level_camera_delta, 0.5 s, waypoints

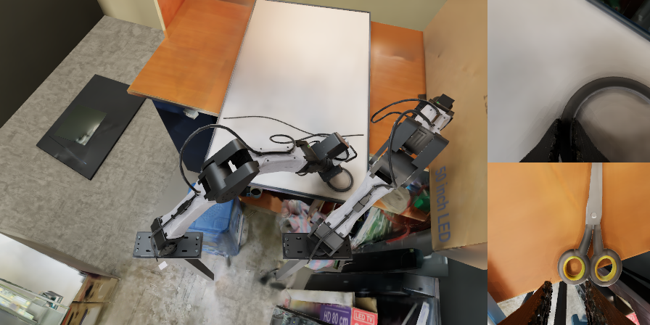R 531 841 484, 13 98 16, 77 0 -64, 29. L 298 856 417, 57 78 25, 41 -1 -91, 11. Camera 899, -1 89 45, 100 1 0

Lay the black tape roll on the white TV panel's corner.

R500500500500499500499 L525487507505499491489
